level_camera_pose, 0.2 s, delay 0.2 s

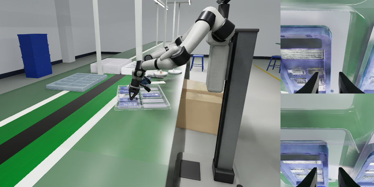R -51 443 1489, -45 89 -3, 7 1 -100, 20. L -61 445 1219, -26 96 -1, 7 1 -100, 19. Camera 477, 0 32 95, 100 0 0
R487611622455589497507501400020 L485611555474596499507501400019

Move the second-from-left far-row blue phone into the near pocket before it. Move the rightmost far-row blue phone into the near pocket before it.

R486613622454589497507500400021 L485613555474597499507501400020
